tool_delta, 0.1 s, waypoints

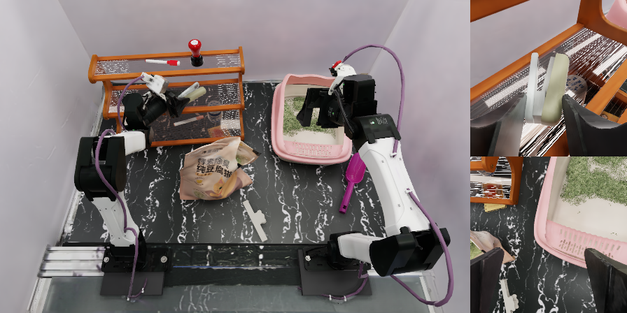R 227 663 523, -27 58 77, 96 21 18, 87. L -182 770 688, 66 -1 75, 75 -1 -66, 39. Camera 963, 0 86 50, 100 0 0

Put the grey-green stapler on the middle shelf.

R500500500500500500500 L497498502499501501493
